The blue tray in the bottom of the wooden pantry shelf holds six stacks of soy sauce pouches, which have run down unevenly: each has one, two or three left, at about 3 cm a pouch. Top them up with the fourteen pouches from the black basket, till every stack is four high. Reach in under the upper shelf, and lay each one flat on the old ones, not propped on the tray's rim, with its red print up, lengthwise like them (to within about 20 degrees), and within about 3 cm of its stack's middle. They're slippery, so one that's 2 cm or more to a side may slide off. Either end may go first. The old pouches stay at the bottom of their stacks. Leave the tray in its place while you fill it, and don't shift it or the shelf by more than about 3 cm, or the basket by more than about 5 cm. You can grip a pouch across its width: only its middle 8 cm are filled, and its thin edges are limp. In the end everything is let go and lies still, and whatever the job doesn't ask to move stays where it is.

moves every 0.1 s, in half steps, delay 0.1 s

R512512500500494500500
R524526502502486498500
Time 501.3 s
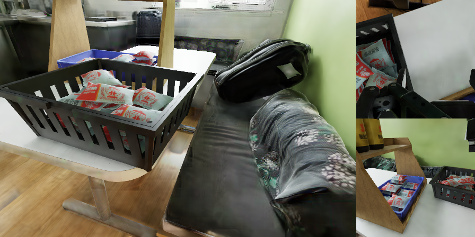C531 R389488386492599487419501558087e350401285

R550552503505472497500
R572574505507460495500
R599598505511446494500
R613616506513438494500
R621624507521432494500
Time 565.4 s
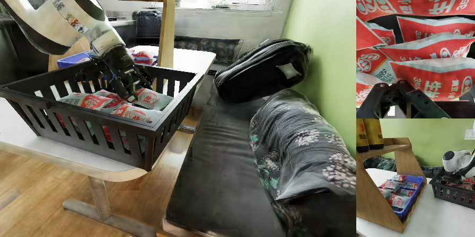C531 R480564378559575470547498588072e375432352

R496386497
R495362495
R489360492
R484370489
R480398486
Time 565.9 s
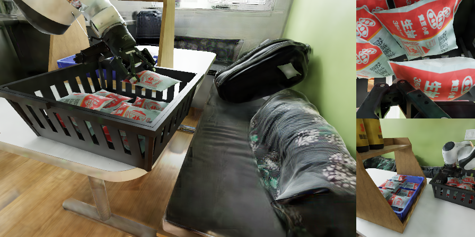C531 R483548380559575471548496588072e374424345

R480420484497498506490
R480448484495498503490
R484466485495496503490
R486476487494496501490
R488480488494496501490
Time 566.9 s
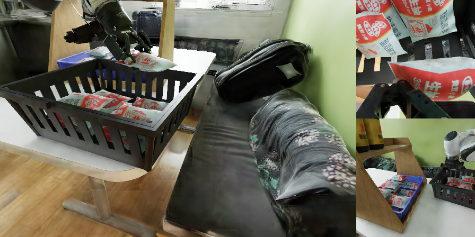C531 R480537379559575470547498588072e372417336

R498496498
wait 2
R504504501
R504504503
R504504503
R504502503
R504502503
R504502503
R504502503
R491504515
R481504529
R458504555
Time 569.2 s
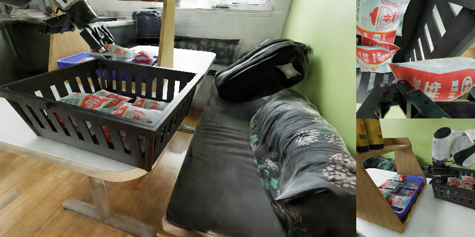C531 R445539419558582499502500600072e364416337

R390494639502430513490
R393496641502430511490
R399500644501430508490
R402506649501432504490
R403510653504432503490
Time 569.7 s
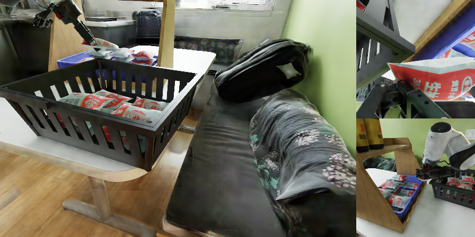C531 R423538443548585522457501590072e363418339

R404514660506432501490
R406514664508432499490
R413512669511432498490
R418512674513432496490
R437514682517432497490
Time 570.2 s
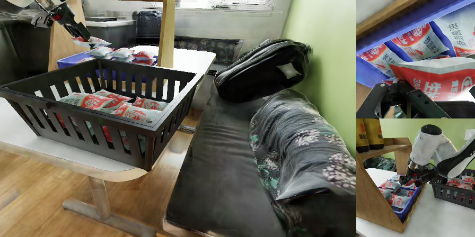C531 R403540469536584541422503563072e364426348

R454516689519432497490
R477522685522436500490
R494526682524440502490
R504530659524450504490
R510530640523458506490
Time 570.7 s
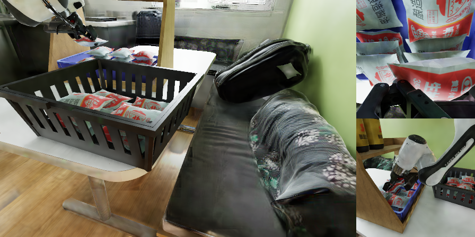C531 R394544495518580557403504525071e375442358

R509524611521470506490
R506518590519478507490
R502508569517488507490
R498502555513494506490
R497500540511498506490
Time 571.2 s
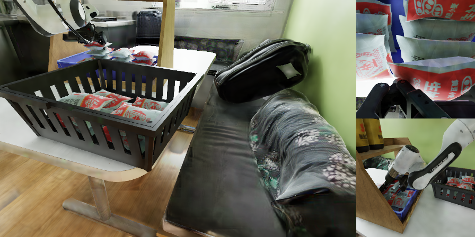C531 R396550510506576564400503506071e387460363

R495498530509498508490
R494496521507500507490
R495496517505500507490
R495496515505500507516
R495496515505502507516
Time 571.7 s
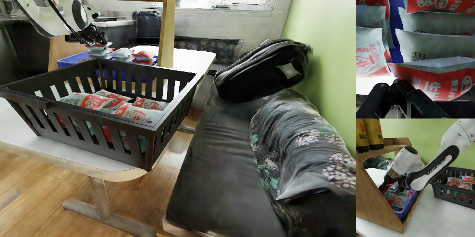C531 R396551511506575565400503505071e387464364

R496496513505502505516
R496496509504500503509
R493502503
R494506501
R496508497
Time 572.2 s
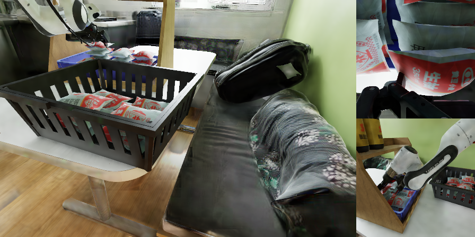C531 R396549513504574567400500506087e387465364

R498506498
hold
hold
hold
hold
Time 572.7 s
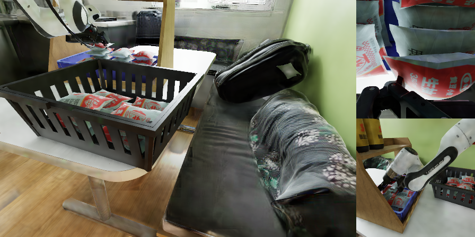C531 R396550513504574567400500506087e387465364

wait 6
R499488486498506500500
R497478473496510501500
R493464446489522502500
R488452419483532503500
R493446383479542502500
R496448353475550504500
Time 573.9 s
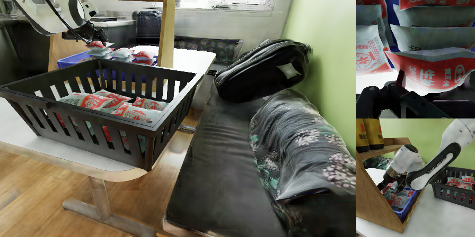C531 R395547510509575565401500514087e383458363

R510460317470560507500
R521474290466568508500
R532484274468572510500
R536488267470572511500
R540492267474572512500
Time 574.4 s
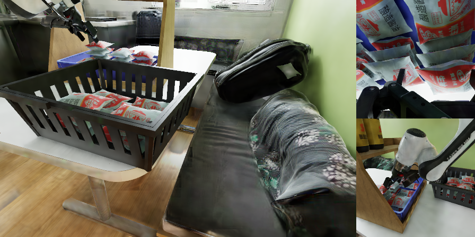C531 R398540485526584548412501547087e371434354

R541492270478572510500
R542494274482572509500
R540492278484572507500
R539492279489572506500
R541490284491570503500
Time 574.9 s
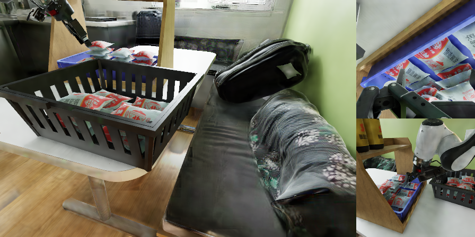C531 R410538447537590522444503583087e367417337

R542490286494570499500
R542492288494568497500
R541496292495568493500
R541500294496568491500
R540508298496568489500
